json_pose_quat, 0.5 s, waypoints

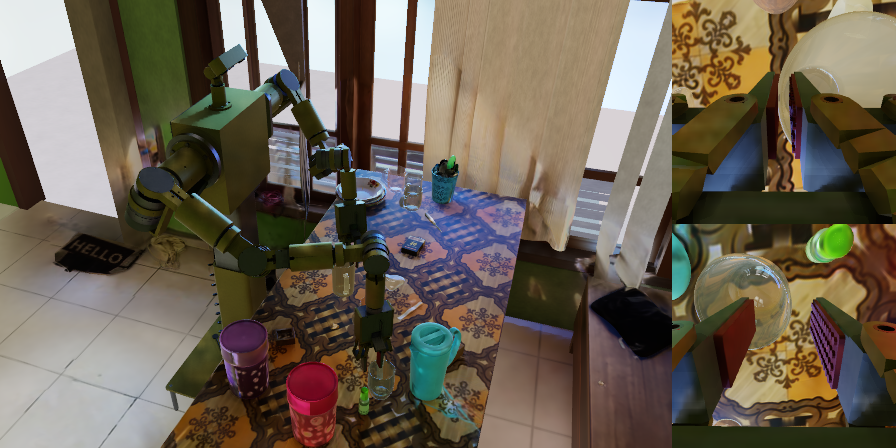R 625 -403 131, 0 0 -100, -77 -63 -1, 35. L 448 -29 152, 17 -26 -95, -78 -62 3, 6. Camera 909 -1476 1345, -28 78 -56, 94 34 0
{"right": {"position": [0.625, -0.403, 0.131], "rotation": [0.002, -0.904, 0.429, -0.001], "gripper": 0.035}, "left": {"position": [0.448, -0.029, 0.152], "rotation": [0.081, 0.891, -0.426, 0.134], "gripper": 0.006}}

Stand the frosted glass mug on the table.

{"right": {"position": [0.625, -0.402, 0.091], "rotation": [0.002, -0.905, 0.425, -0.002]}, "left": {"position": [0.447, -0.026, 0.119], "rotation": [0.080, 0.891, -0.426, 0.133], "gripper": 0.000}}
